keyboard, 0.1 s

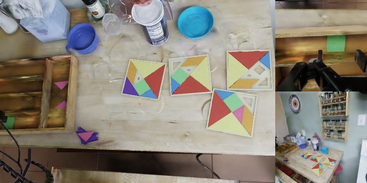R -659 777 189, 0 100 0, -100 0 5, 60. Camera 856, -22 93 30, 97 23 0

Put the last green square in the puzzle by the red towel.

-
